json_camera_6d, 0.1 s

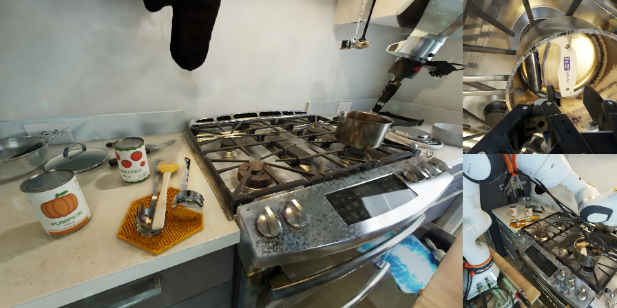R 531 -166 675, -26 81 52, -61 28 -74, 36. Camera 324, 4 -89 -46
{"arm": {"position": [0.531, -0.166, 0.675], "rotation": [0.751, 0.508, -0.423, -0.610, 0.285, -0.740], "gripper": 0.036}}

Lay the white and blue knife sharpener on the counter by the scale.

{"arm": {"position": [0.517, -0.162, 0.662], "rotation": [0.765, 0.520, -0.380, -0.581, 0.302, -0.756], "gripper": 0.036}}
